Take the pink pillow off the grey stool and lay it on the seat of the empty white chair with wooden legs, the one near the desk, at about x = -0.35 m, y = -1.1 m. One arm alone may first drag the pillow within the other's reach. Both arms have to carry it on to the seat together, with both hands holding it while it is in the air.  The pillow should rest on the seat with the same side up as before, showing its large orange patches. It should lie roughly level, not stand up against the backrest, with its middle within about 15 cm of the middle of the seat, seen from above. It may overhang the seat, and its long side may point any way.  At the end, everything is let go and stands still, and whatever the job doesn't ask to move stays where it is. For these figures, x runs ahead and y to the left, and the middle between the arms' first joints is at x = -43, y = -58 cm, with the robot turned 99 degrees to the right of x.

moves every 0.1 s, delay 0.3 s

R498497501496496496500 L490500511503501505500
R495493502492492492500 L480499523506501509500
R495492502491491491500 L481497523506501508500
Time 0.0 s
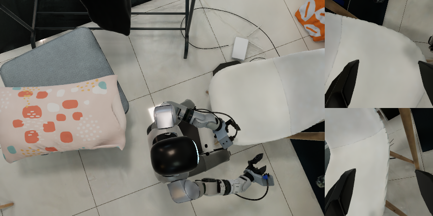C581 R624825240573529561535561429078e550788211 L588826270576559472436560452078e511794298

R496490502491490490500 L481495524505501508500
R495490503490489490500 L479496528507501509500
R495492502491491491500 L482496526506500508500
R495491503491490490500 L481495524506500508500
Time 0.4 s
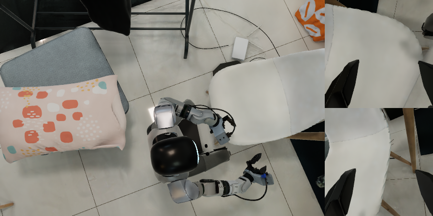C581 R622824240570529565546552428078e548789210 L582826276568568474428555457078e508793302

R495490502490489489500 L479495529507500510500
R496491501491491491500 L481496527506500508500
R495491502491491490500 L482495527506500508500
R494490503490490489500 L478496528506500510500
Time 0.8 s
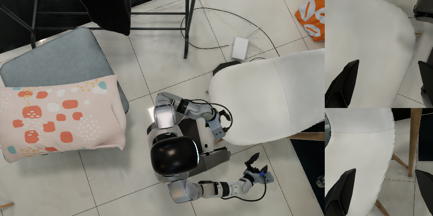C581 R621821240566529570559538429078e547790209 L573826286558578479421549463078e505790308

R495492501491491491500 L482496526506500508500
R495491502491491491500 L481496526506500508500
R495491502490490490500 L478496529507500510500
R495492501492491491500 L481496527506500508500
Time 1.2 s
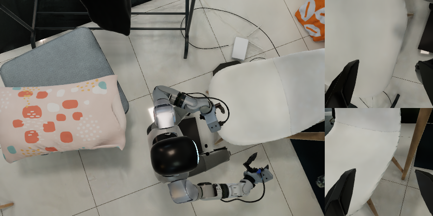C581 R619819241561530574570523433078e547790207 L566826294549586484415542468078e501785313

R494491502491490490500 L480496525505501508500
R492490502490489489500 L477497527506502510500
R494491502492491490500 L482496524506501508500
R493490503492491489500 L480497522505501508500
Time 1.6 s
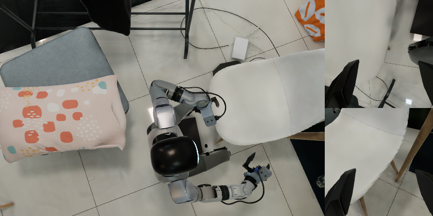C581 R617816242556531577579509439078e546790204 L559826302538592489410534472078e498780318

R491489503491489488500 L475498524505502510500
R493491501493491491500 L480498521505502508500
R492489503493491490500 L480498519505502508500
R490489504492489488500 L474500522505502510500
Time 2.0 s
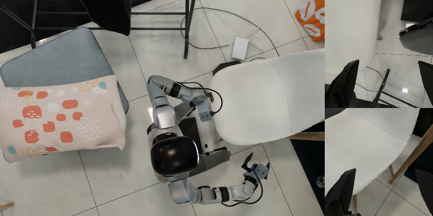C581 R615813243550533580586492449078e546790202 L549826310525597494406523477078e495775321

R487484505490486484500 L465501525506504513500
R485484506490486484500 L465501523505505513500
R483484506491486484500 L465502520504505512500
R483483507492485484500 L465503519504505513500
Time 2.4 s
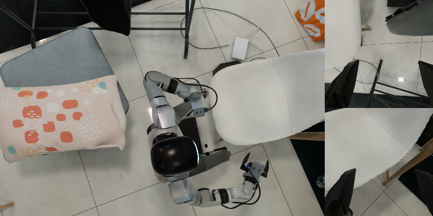C581 R611810244544535583590476463078e545789200 L540826316513599498402512482078e491769323

R482482507492485484500 L464504516503506513500
R482482507493485484500 L463504514503506513500
R481482508493485483500 L461506511502506513500
R480482508493485483500 L462506510502506513500
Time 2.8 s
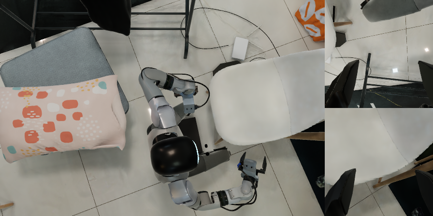C581 R605805247535537586588456483078e544789197 L527828320496600501401496490078e487763324

R479483508493485483500 L461507510502507513500
R480483507493485484500 L458508510502508514500
R480483507494485484500 L458508509502508514500
R480482507494485484500 L458508509502507515500
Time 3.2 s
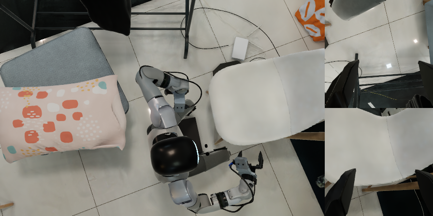C581 R598799251526539589579439503078e543788194 L513830322480598502402480498078e485759324

R480481508494485483500 L458508508502507515500
R481482508494485483500 L457508508502506516500
R481483507495485483500 L457508506502506516500
R481483507495485483500 L457509504502506516500
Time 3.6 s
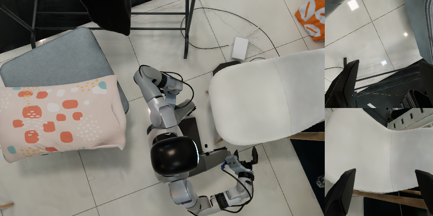C581 R591793254516542589564426523078e544786193 L500833323466594505406466507078e484758324

R481484507496485483500 L460508502502506516500
R481484507496484484500 L461508502502505516500
R481485506497484484500 L463508500502504516500
R481485506497484484500 L463508499502504516500
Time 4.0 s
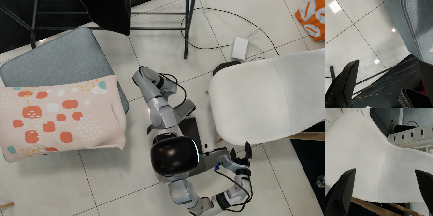C581 R584788257508545589542418538078e546784192 L488837323452587508414451513078e483761323

R480486506498484485500 L466508496502504516500
R480486506499484485500 L467507496503504516500
R479486506500483486500 L469507494503503516500
R479486506500483486500 L469506495504502516500
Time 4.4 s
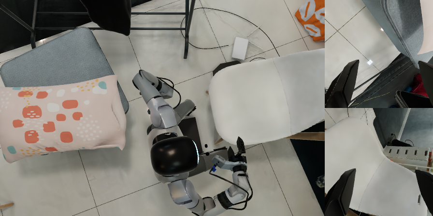C581 R576784260499549587516414549078e549782192 L479841320440579510423439517078e483766321

R481487505500484487500 L471506495503502516500
R484489505500487489500 L472504497503502514500
R487490504500489491500 L475502499503502512500
R492492502501494495500 L480499501503502509500
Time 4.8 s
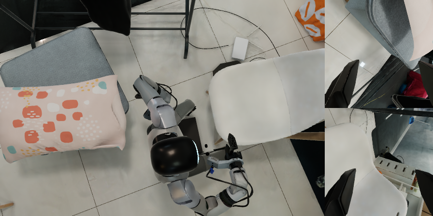C581 R569780263490552585490415551078e552780194 L472845316429569512433428518078e483773317

R494493501501495496500 L484499501502501508500e505504500
R495493501501496497500 L485499501502501507500e506503501
R495492502501495496500 L483499499502500508500
R494492502501495497500 L480499499502500508500
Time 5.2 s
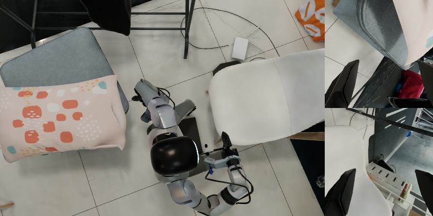C581 R565778264486554583477417550078e554778195 L468846315424564514439423519078e484777315

R494493502501495496500 L482500498502500508500
R494493502501495497500 L483499500502501507500
R497494501502497498500 L487498502502501506500
R500495501 L489497504502501504500
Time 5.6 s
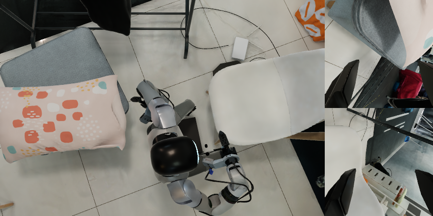C581 R563777265483556581468419549078e556777196 L466848313421559515443420519078e485779315

R502496500 L491496504501501504500
R502496500e501497497 L491496504501501503500
R503496499 L491496504501501503500
R503496500 L491496504502500503500
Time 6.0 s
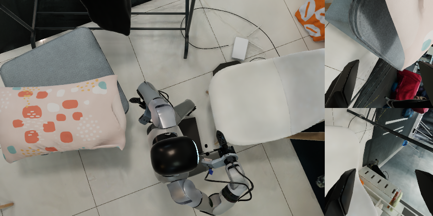C581 R561776266482556581464420548078e556776197 L465848313420557515445418519078e486780314

R503496501 L492497503501500503500
R503497500 L494498502
R503498499 L497499501
R501498500
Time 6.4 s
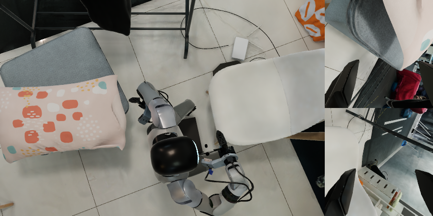C581 R561776266482556581464419547078e556775196 L463848313419556516447417518078e486780314

hold
hold
hold
L485502495500501504500
